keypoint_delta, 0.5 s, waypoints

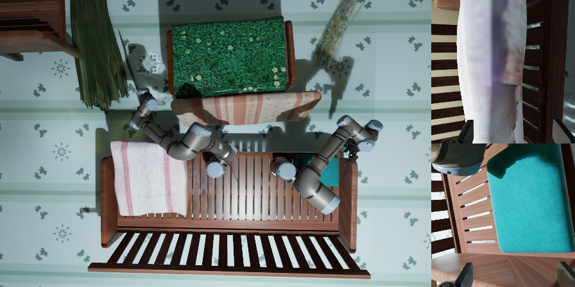R 765 1632 -128, -15 76 -63, 19 65 74, 87. L -510 1709 21, 1 49 -87, 1 87 49, 83. Camera 1898, -4 100 -2, 100 4 0

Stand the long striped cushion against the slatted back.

R500500500499497497501503503 L684375539499551617505613538
